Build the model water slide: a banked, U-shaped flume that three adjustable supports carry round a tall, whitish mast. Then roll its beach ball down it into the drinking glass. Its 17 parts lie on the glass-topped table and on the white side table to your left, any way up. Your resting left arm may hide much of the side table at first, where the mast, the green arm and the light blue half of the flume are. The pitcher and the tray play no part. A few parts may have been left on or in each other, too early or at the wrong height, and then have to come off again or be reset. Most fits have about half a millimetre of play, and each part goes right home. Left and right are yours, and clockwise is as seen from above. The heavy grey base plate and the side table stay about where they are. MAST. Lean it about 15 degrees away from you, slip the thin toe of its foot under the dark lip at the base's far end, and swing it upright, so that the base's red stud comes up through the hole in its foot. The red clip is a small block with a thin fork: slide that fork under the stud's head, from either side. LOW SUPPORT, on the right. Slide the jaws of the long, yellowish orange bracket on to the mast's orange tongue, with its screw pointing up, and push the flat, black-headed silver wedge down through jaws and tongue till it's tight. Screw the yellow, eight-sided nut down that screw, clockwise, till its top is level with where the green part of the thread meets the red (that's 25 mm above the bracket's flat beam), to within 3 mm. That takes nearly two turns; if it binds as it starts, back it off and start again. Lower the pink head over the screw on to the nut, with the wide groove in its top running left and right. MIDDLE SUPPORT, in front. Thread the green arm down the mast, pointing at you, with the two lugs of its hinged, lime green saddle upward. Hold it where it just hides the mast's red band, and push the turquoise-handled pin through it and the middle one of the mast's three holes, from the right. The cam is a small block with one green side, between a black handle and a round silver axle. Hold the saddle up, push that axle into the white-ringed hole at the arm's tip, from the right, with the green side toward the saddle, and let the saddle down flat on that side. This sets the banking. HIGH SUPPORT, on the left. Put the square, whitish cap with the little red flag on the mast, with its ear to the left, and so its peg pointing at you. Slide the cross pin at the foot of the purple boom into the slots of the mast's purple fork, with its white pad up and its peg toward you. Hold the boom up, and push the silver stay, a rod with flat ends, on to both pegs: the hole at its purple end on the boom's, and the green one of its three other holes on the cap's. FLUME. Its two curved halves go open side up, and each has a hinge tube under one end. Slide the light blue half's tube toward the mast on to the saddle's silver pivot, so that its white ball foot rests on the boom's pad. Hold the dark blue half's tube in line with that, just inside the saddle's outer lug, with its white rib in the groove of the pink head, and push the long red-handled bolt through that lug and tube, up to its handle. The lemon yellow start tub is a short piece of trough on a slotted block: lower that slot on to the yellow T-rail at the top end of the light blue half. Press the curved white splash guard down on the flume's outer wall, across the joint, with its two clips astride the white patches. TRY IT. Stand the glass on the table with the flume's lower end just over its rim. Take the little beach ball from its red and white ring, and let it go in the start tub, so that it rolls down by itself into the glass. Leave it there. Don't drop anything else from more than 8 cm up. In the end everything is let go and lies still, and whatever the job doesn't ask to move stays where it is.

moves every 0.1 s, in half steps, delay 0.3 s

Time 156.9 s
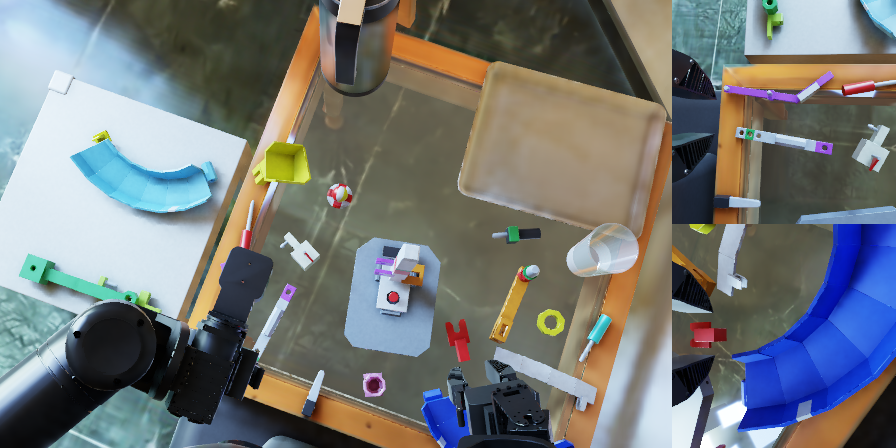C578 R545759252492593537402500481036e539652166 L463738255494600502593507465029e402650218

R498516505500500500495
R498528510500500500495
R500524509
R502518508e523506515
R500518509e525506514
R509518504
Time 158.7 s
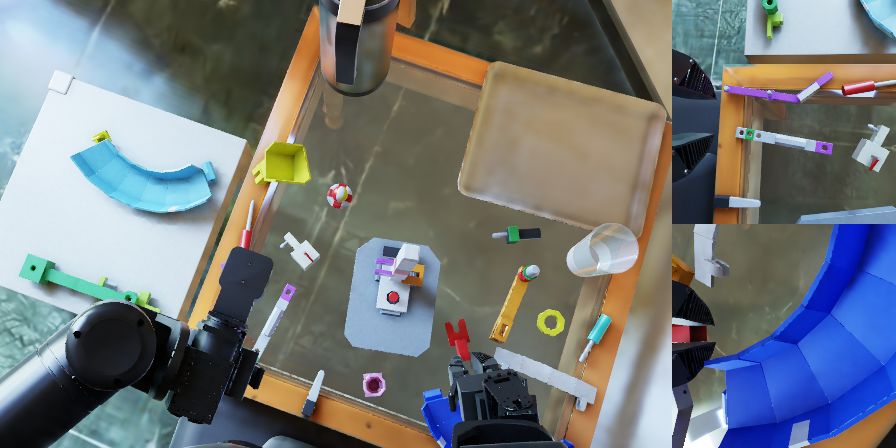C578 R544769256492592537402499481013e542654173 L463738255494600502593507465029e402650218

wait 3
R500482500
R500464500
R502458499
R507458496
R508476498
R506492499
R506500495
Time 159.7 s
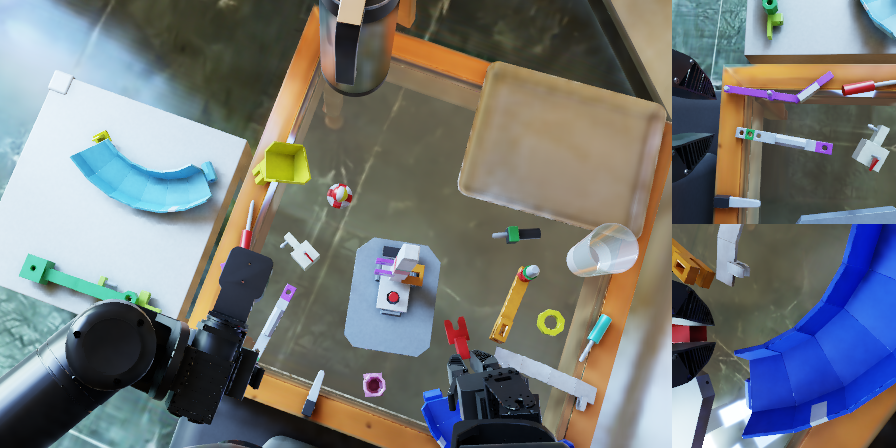C578 R543762256491592537402498481013e542654170 L463738255494600502593507465029e402650218

R506502495
R506502495
R507502496
R504502495
R504502498
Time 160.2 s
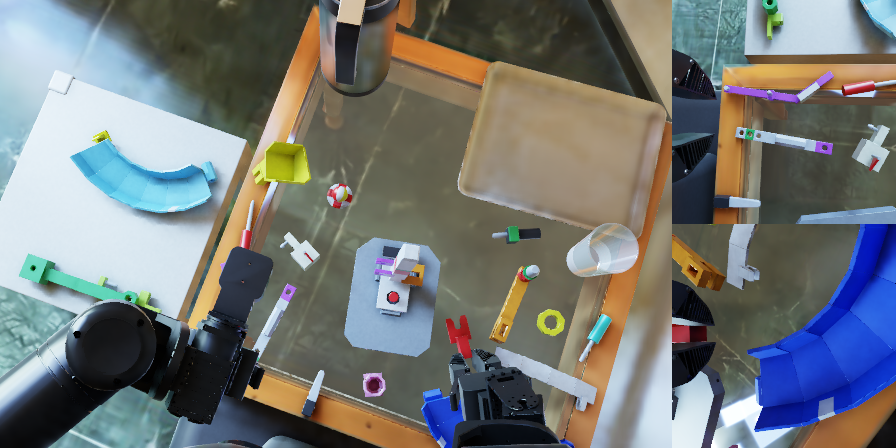C578 R543760256492592537402499481014e542653169 L463738255494600502593507465029e402650218

R502500499
hold
R505498504502498499490e500500500
R509494518506494499490e501500502
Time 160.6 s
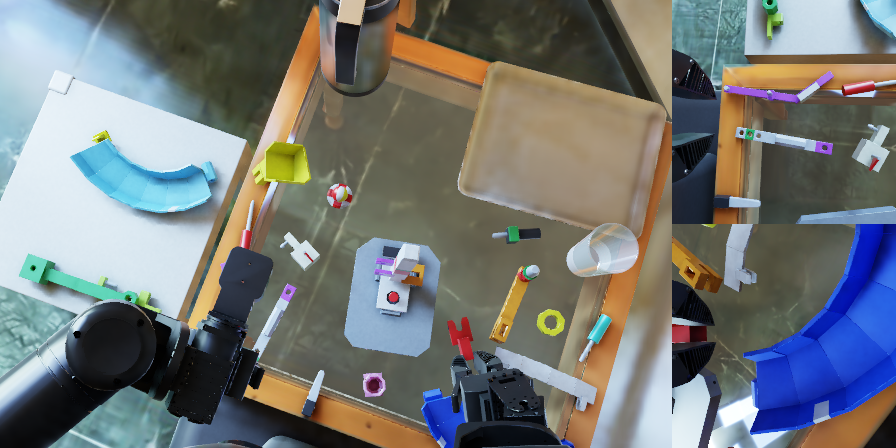C578 R544760256492592537402499481014e542653169 L463738255494600502593507465029e402650218

R516488535513490498490e502502504
R523480549518486495490e501502506
R525474557520480494490e502502508
R519472558520472494490e502504513
R511468557520464492490e500504513
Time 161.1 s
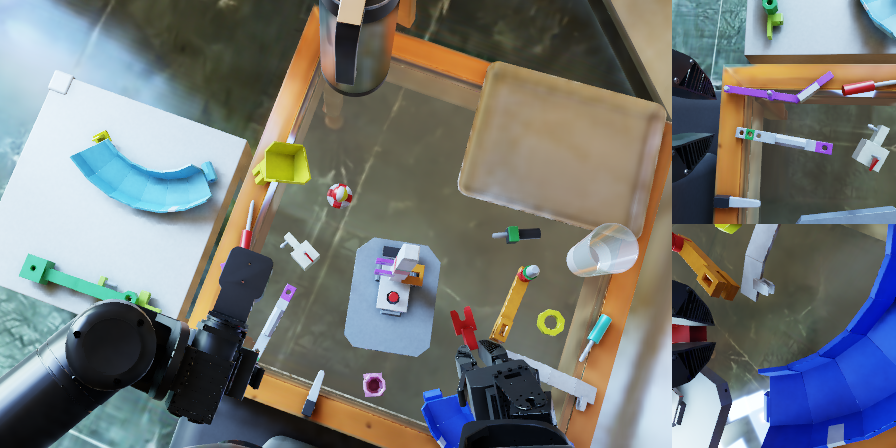C578 R546758261490590543403502474014e543653169 L463738255494600502593507465029e402650218

R504470547518460491490e499504512
R494474532513456491490e500504513
R489482517509450491490e500504513
R483492498503448489490e498504514
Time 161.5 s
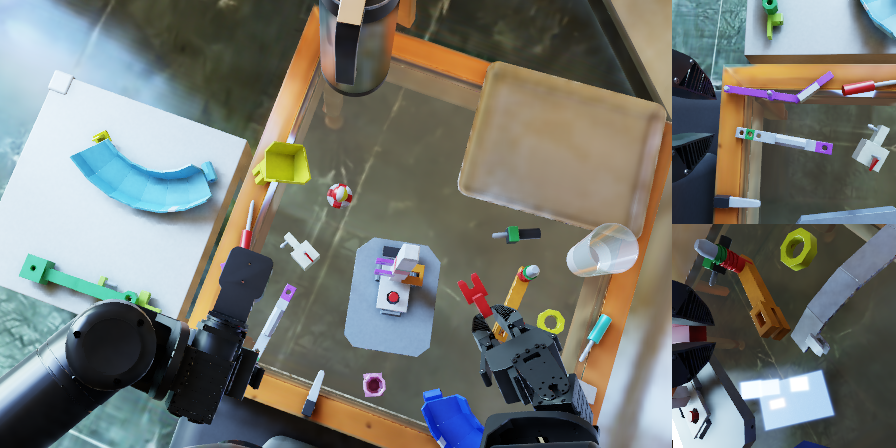C578 R550752272484584552413513452014e544654171 L463738255494600502593507465029e402650218

R484500481498448487490e498504514
R483508466492448488490e498504514
R487512457488452490490e498504514
R490514451486456491490e499504512
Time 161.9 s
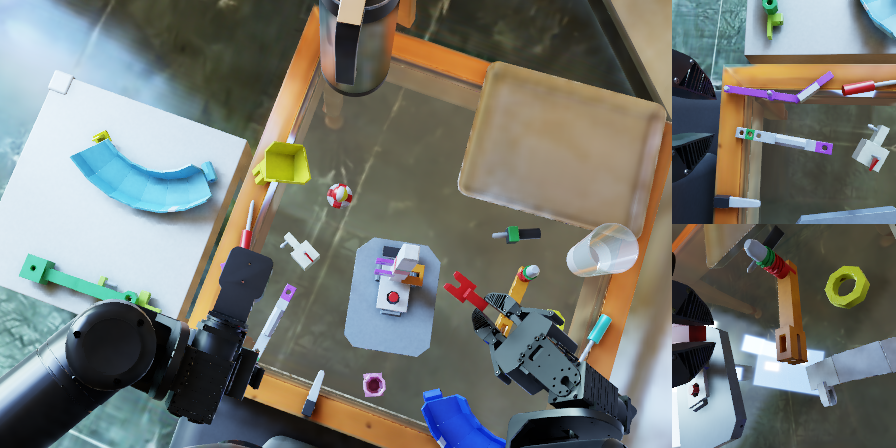C578 R548749272471584546440522423014e544654173 L463738255494600502593507465029e402650218

R495516451486462491490e498502510
R499514458487470493490e497502508
R499510467491478496490e496502506
R498504483496488497490e495500503
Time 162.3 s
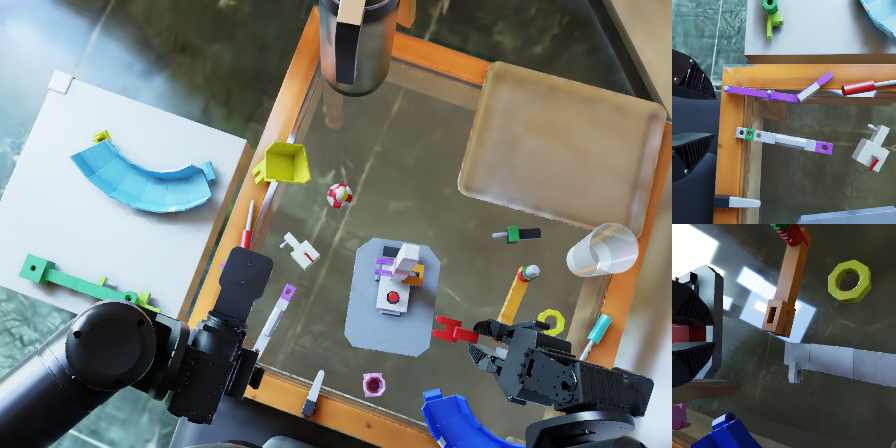C578 R546752262465590526474517405014e545655175 L463738255494600502593507465029e402650218

R494500496e495500503
R490498503
R491498505
R491500505
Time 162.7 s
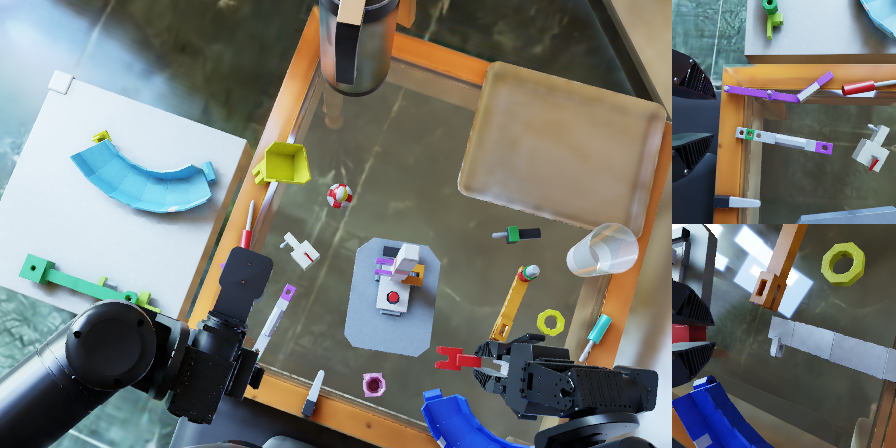C578 R547754255466593515488512401014e545655176 L463738255494600502593507465029e402650218

R491500505
R495498503
hold
hold
hold
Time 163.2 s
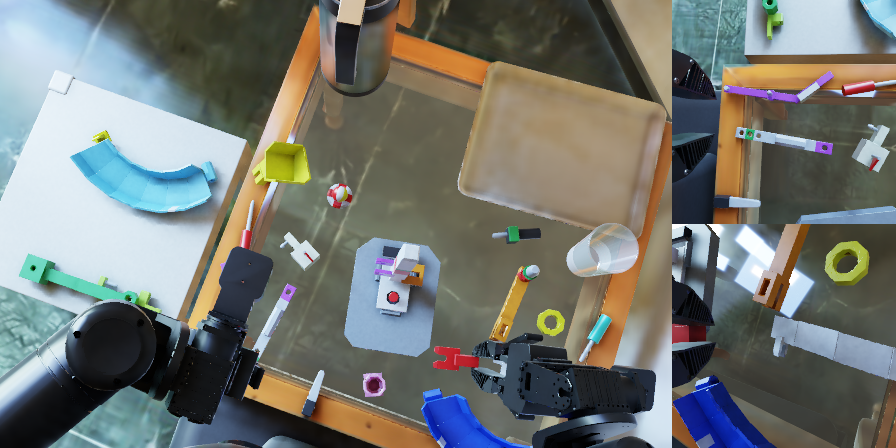C578 R546754255466593516488512401014e545655177 L463738255494600502593507465029e402650218

hold
R491510527495502503490
R484518556491504505490
R479516574493504504490
R482516561493504504490e530504563
R484516548493504504490e536500553
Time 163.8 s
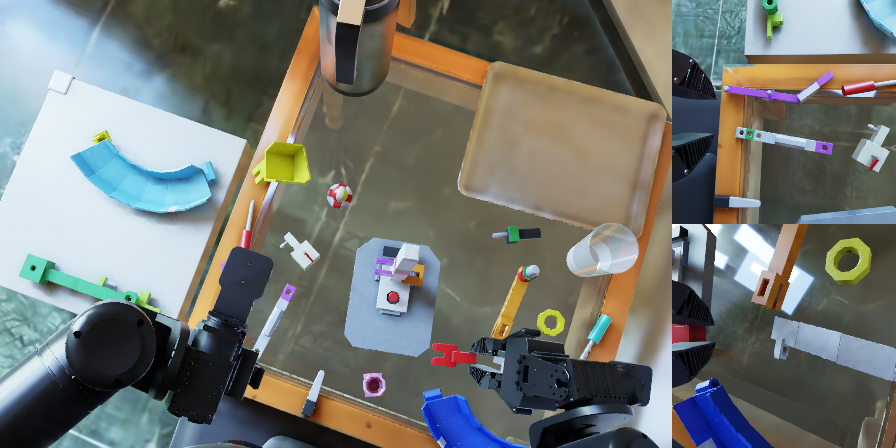C578 R545756258465593514486509401014e545656180 L463738255494600502593507465029e402650218

R497516533493500499490
R497512529
R493508526498502501490
R493504517e527496518
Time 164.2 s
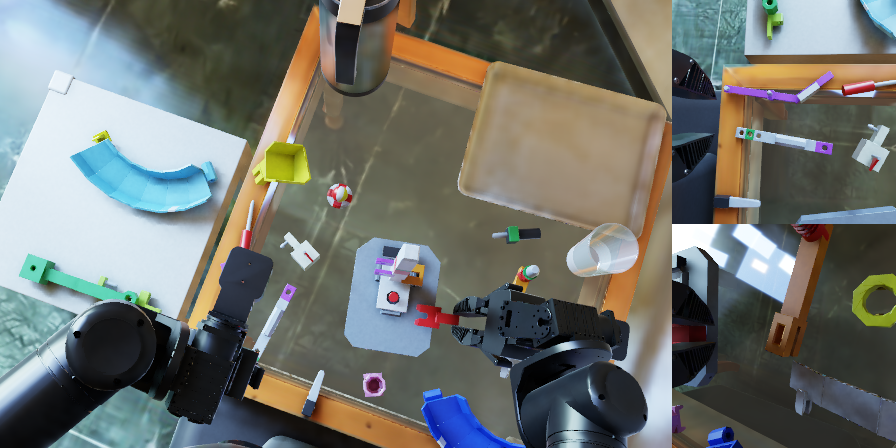C578 R541759270463592510483504402014e548657193 L463738255494600502593507465029e402650218

R494506510e532496510
R504512498
R496510502
R496510505
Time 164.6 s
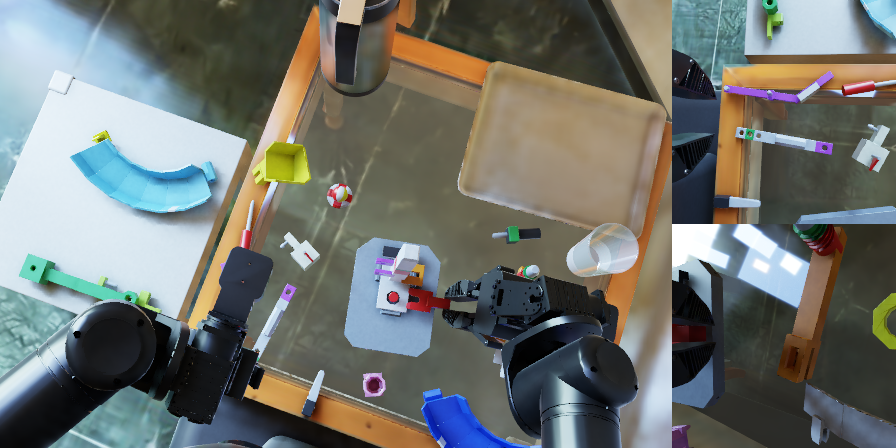C578 R538760275461592509481502402014e550657199 L463738255494600502593507465029e402650218

R491510505e520496512
R489508505e524496512
R507506496
R510502497
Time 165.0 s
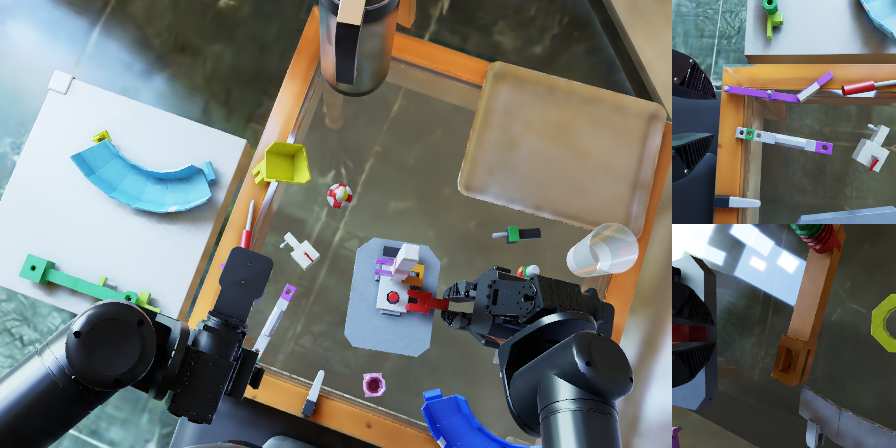C578 R537762275462592509481502402014e552656200 L463738255494600502593507465029e402650218

R511502499
R510502497
R511502499
R506500499
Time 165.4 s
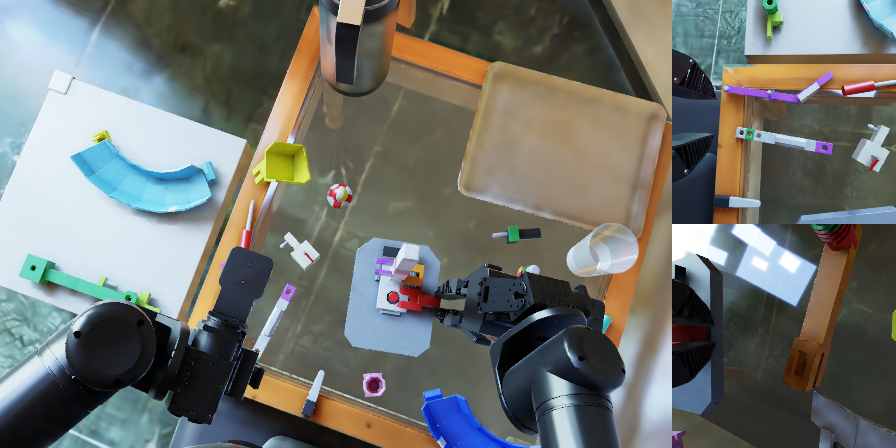C578 R535763276462592509482502402014e554656201 L463738255494600502593507465029e402650218

hold
hold
hold
hold
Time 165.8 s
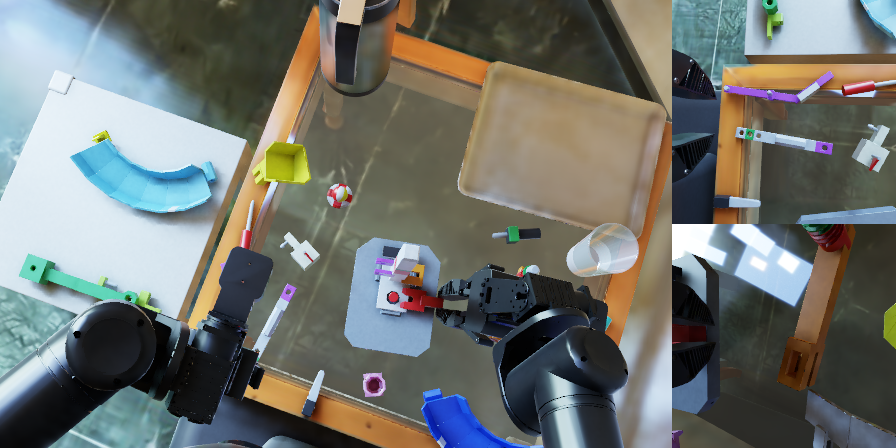C578 R536763276462592509482502402014e555656201 L463738255494600502593507465029e402650218

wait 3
R496500500497500499490
R489500501
R485498506
R481498507e509498504
R482498505e513496504
R493500504
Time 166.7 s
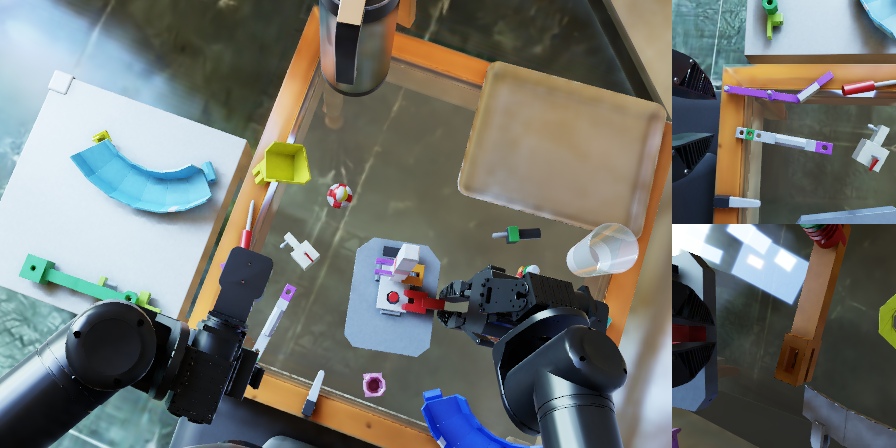C578 R536763275463593508482501402014e555656201 L463738255494600502593507465029e402650218

R493500504
R491498505
R488498506
R485498506e513496507
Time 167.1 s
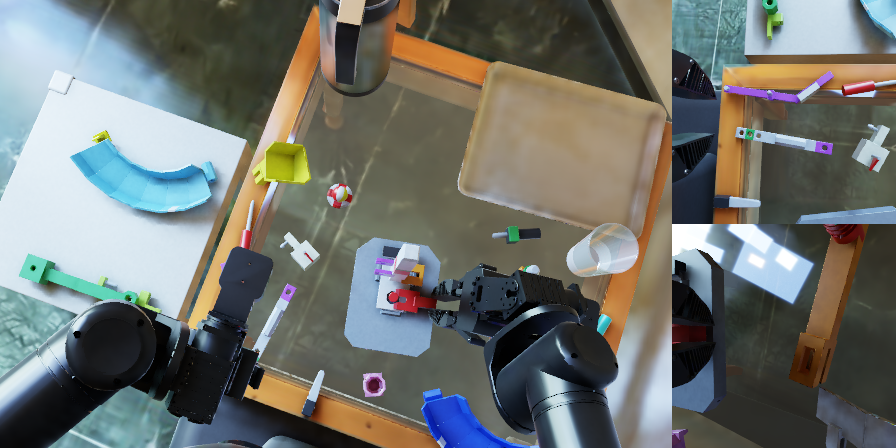C578 R534763275463593507482501402014e556656202 L463738255494600502593507465029e402650218

R485498506e514496506
hold
hold
hold
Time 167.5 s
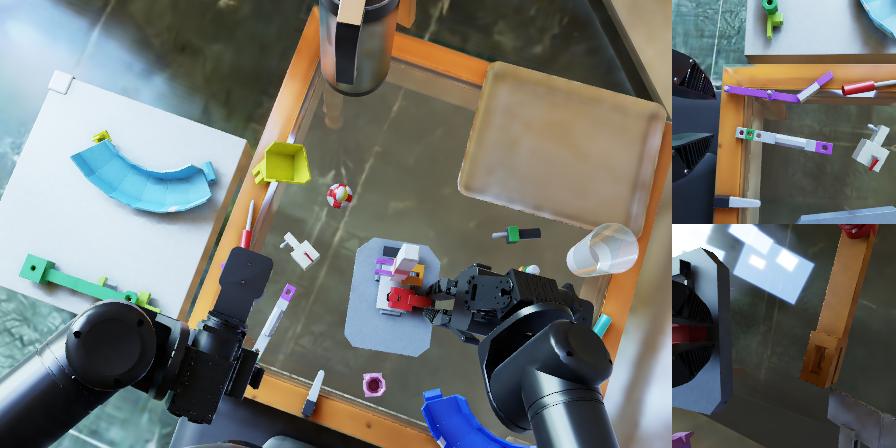C578 R532763276462592508481501402013e557655202 L463738255494600502593507465029e402650218

hold
R497498504
R495500503
R492500502502498499490
R488500504
R487500502e512496505
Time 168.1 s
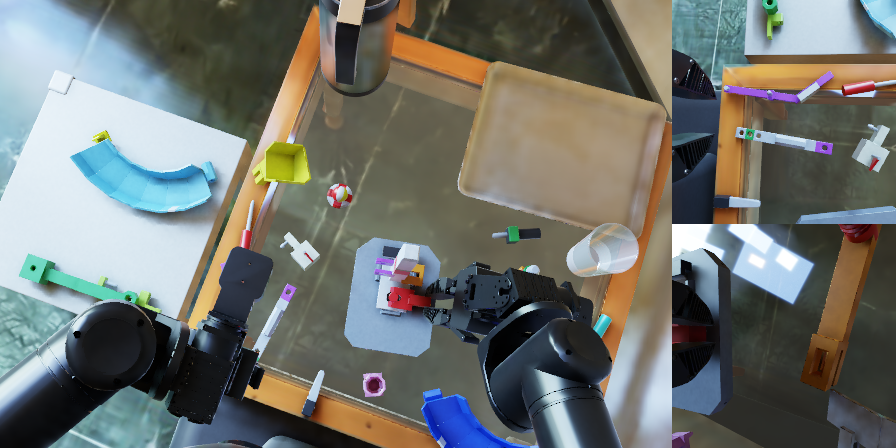C578 R532763276463593508482501402013e558655203 L463738255494600502593507465029e402650218

R486500503e513496507
R496498502
R496498502
hold
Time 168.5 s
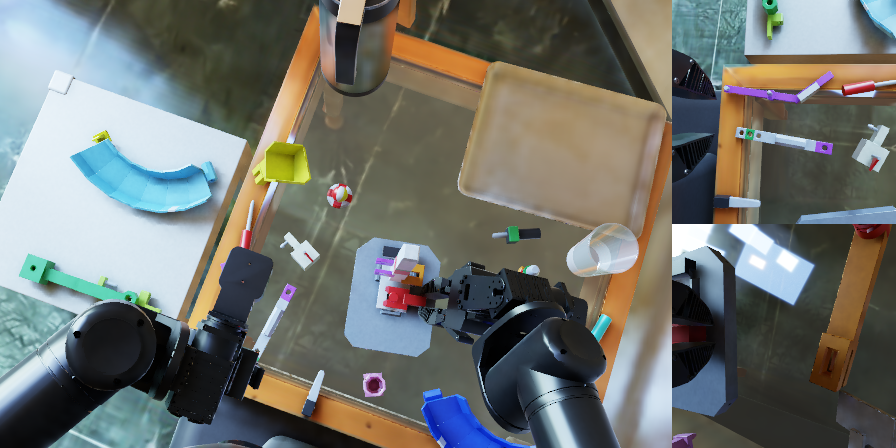C578 R530763276463593508482501402013e559655203 L463738255494600502593507465029e402650218

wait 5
R496500502501498502518
R498500501501498502518
R498500501500500500515
R504502498499500498506
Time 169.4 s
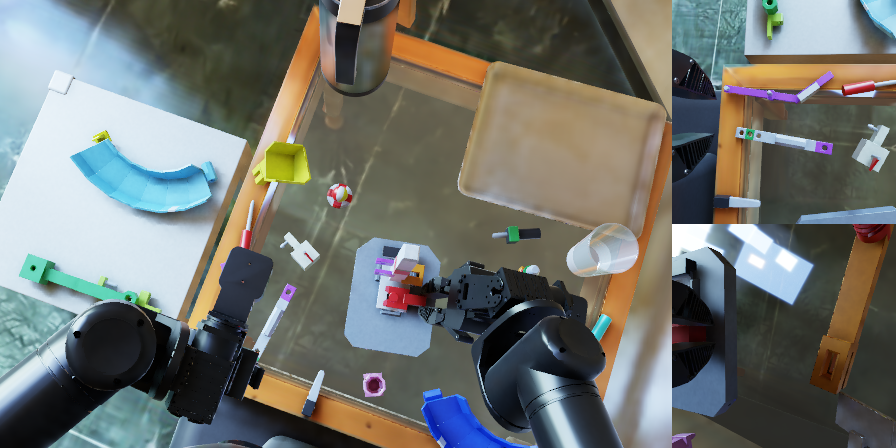C578 R530763276463593508483502401014e559655203 L463738255494600502593507465029e402650218

hold
hold
hold
hold
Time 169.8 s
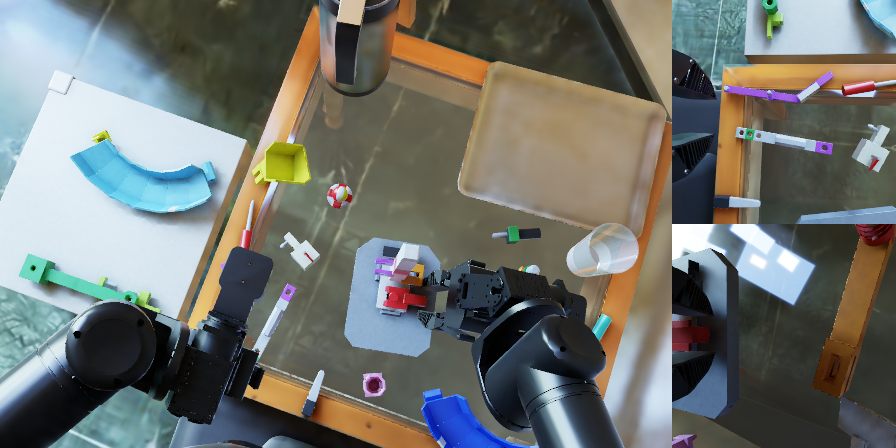C578 R530763277463593508483502401030e560655203 L463738255494600502593507465029e402650218

R510474497
R520446494
R533446508504494494505
R537458519503488487500
R534476532503480480500
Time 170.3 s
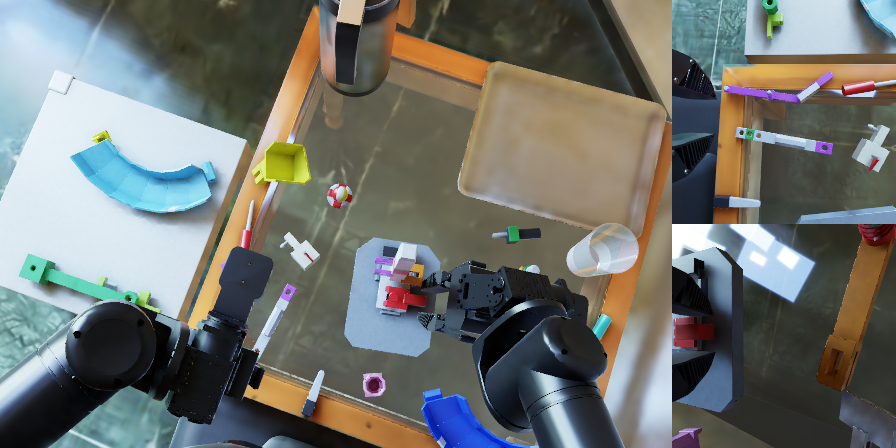C578 R530759276463593507484501401030e561655202 L463738255494600502593507465029e402650218

R533490542505476475500
R530500536505474475500
R524502533505472475500
R520506526504470478500
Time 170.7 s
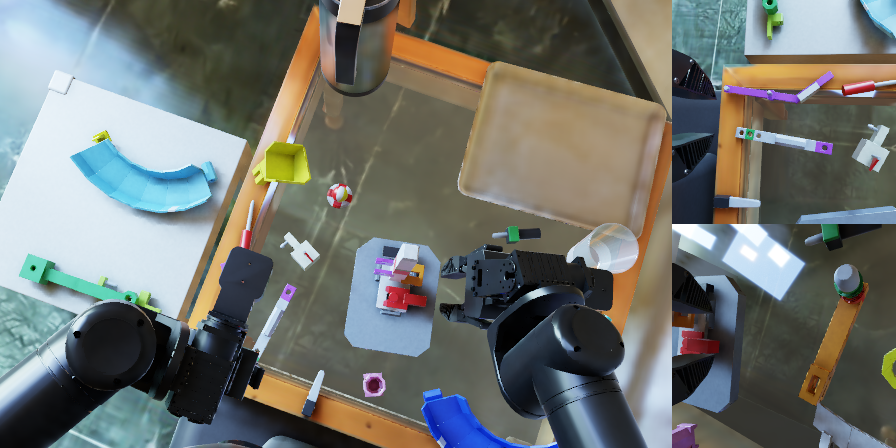C578 R537752280473596505495504400034e565653202 L463738255494600502593507465029e402650218

R515508521504470482500e516488535
R518514513507468483500e518488527
R528516506507466483500
R530520493503468485500
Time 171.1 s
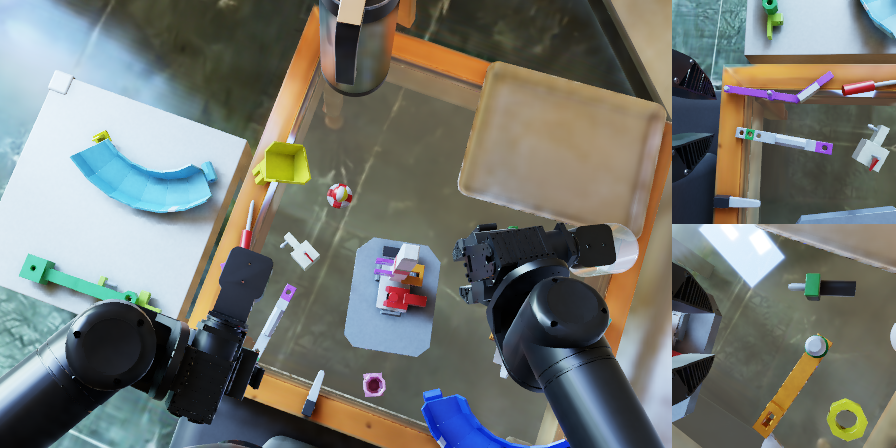C578 R542753286488599505517507402034e566652210 L463738255494600502593507465029e402650218

R529520494503468485500
R529524487499466485500
R527524482497466486500
R530522480498466487500
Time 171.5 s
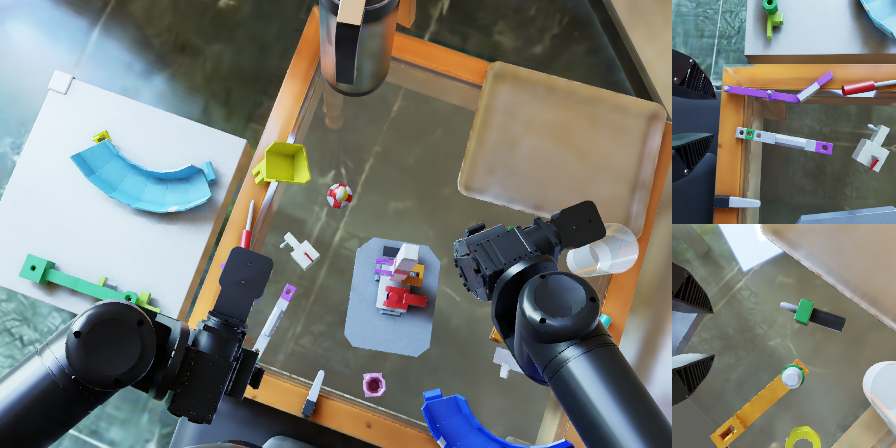C578 R546757287498600507541508409034e569650214 L463738255494600502593507465029e402650218

R530520476495466489500
R536512479494466492500
R537506485494466496500
R544498489492470502500
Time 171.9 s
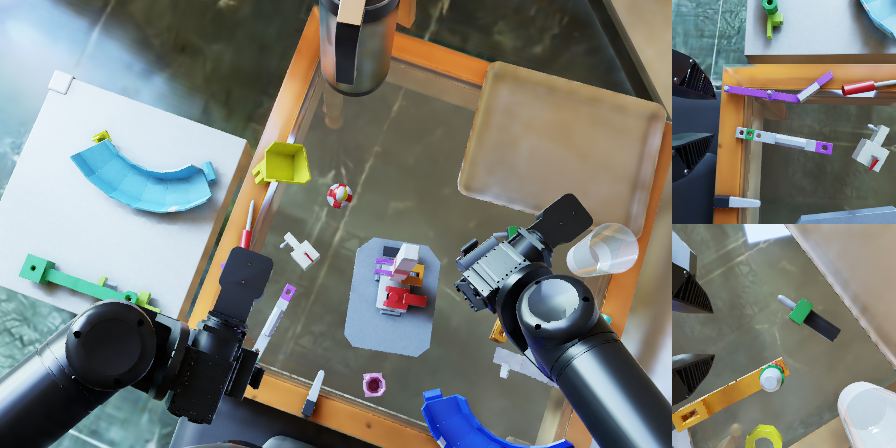C578 R550762283505600506564502423034e571648217 L463738255494600502593507465029e402650218

R541490492491474505500
R538488496494480505500
R529490499496486505500
R523492497496490502500
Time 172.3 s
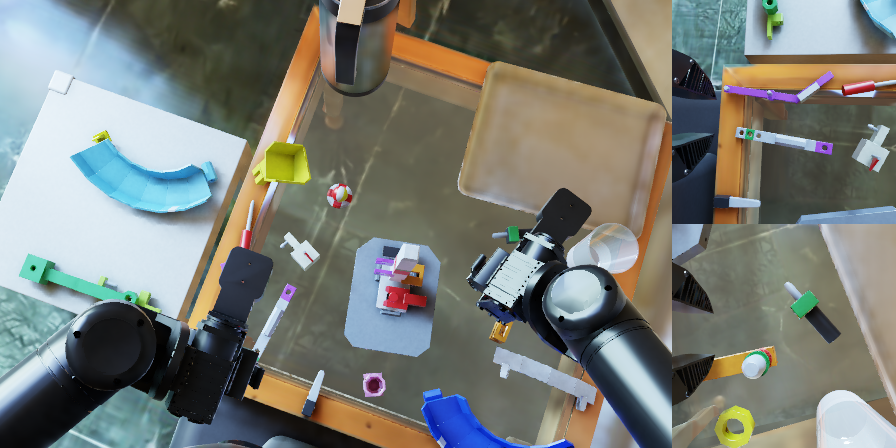C578 R555762279504600502580498441034e575645220 L463738255494600502593507465029e402650218

R520494499497490504500
R521494498497490504500
R524492499496492502500
R521492498496492502500
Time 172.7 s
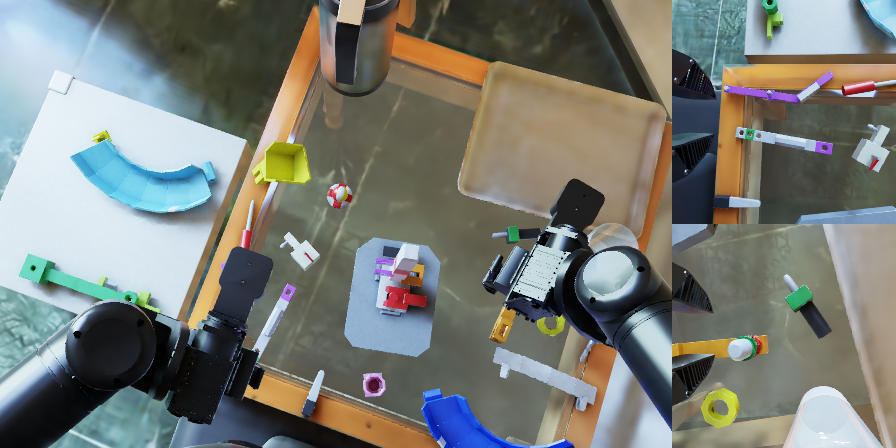C578 R559761279500600498587499450034e578641224 L463738255494600502593507465029e402650218

R518496500498494501500
R513498500
R508500498
R506500499
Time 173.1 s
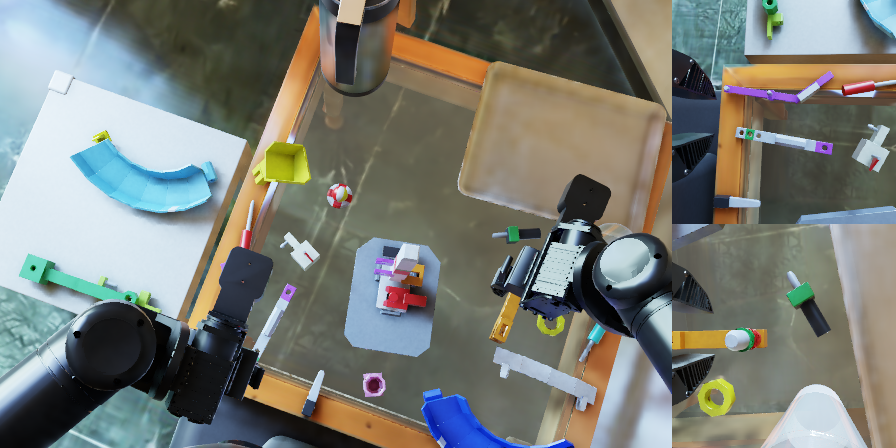C578 R562759278498600496590500456034e579639226 L463738255494600502593507465029e402650218

R504500500
R504500500
hold
hold
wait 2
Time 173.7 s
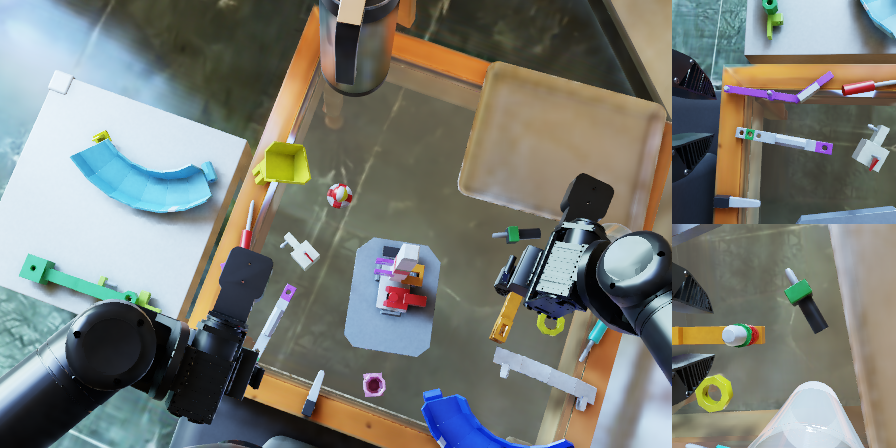C578 R563759278498600496590500456034e579639226 L463738255494600502593507465029e402650218

hold
R499516498
R499530498
R488528499
R486522503
R491518505
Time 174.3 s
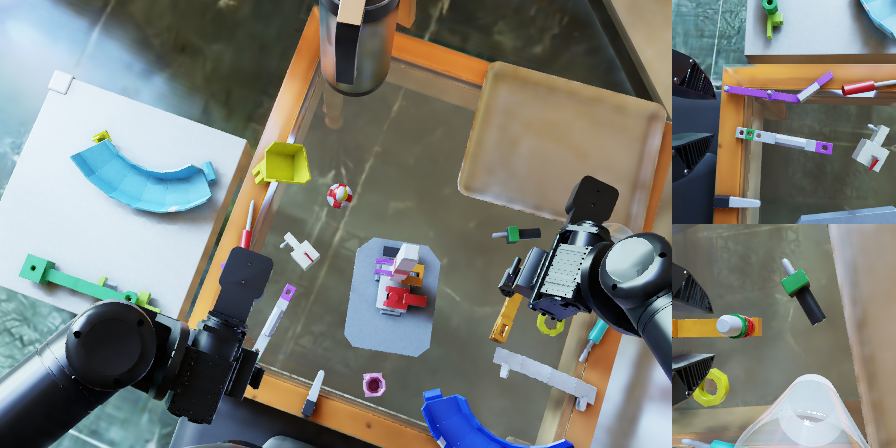C578 R565761278499600496590499456034e579639227 L463738255494600502593507465029e402650218

R488516504
R490514503
R490514503
R488514504
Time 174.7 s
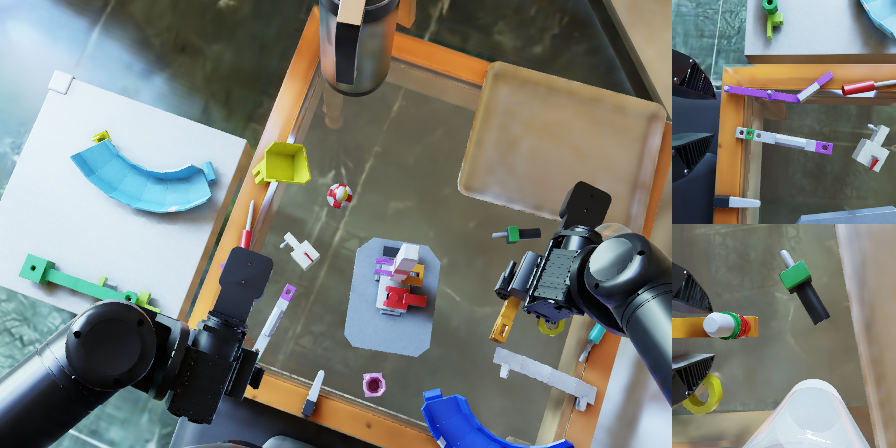C578 R564766277499600496590499456034e574640230 L463738255494600502593507465029e402650218

R488512504
R488506504501498502466
R489500505501500502466
R488500504500500500476
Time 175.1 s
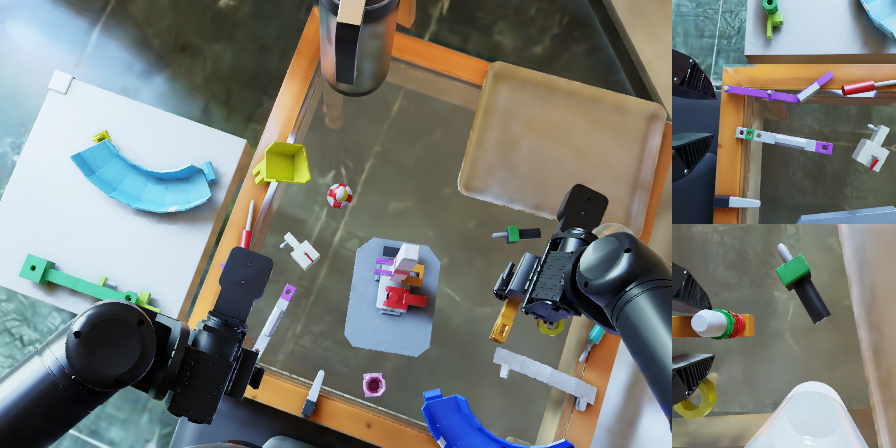C578 R564769277499600496590499456034e570641232 L463738255494600502593507465029e402650218

R490500503500500500483
R487500505501500502483
R487500502501500502483
R492500502
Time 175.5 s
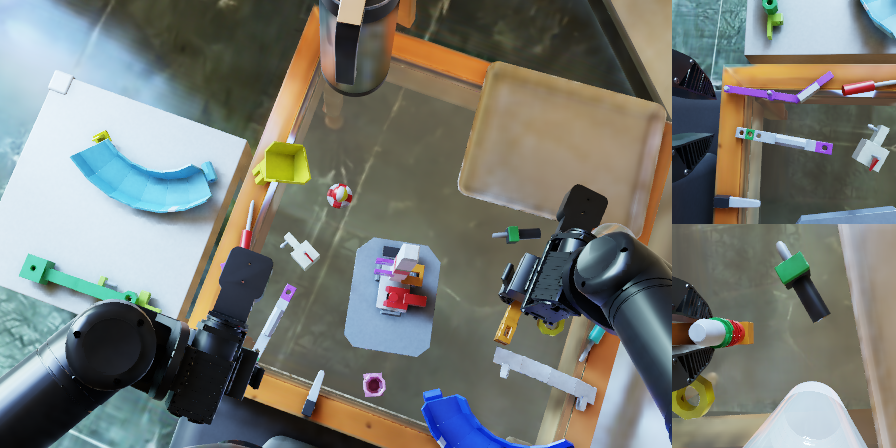C578 R565769277499600496590499456018e569641233 L463738255494600502593507465029e402650218

hold
hold
hold
hold
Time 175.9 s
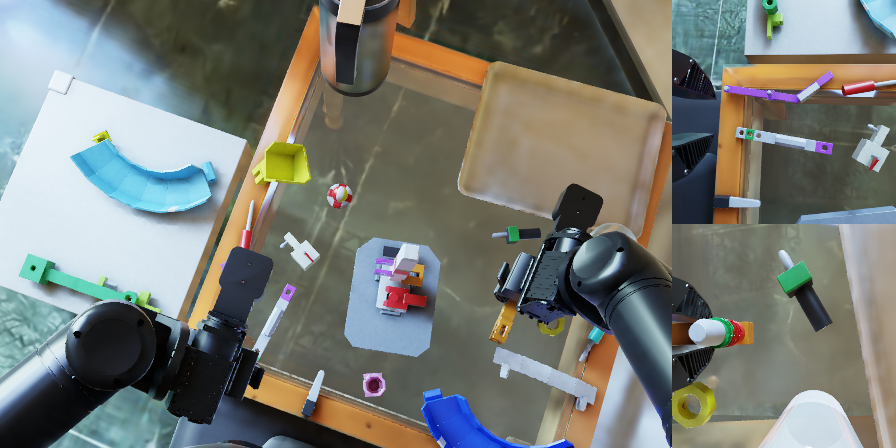C578 R563769278498600496590500456018e570641232 L463738255494600502593507465029e402650218

R500470500
R498440501
R497452499499516498490
R486474498497530495490
R478490493496534493490
R487494493498536492490
R487496496499538494490
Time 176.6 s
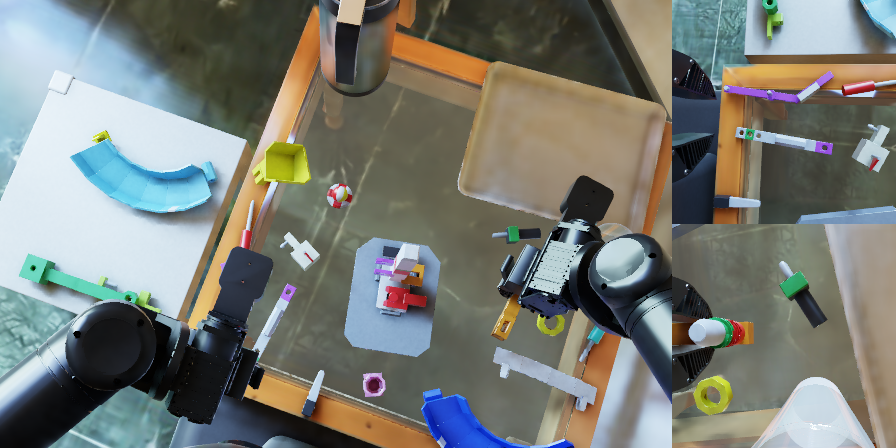C578 R562761278500600495586497449018e577641226 L463738255494600502593507465029e402650218

R485496497500538496490
R479496499501536497490
R476496501502536499490
R480494501502538499490
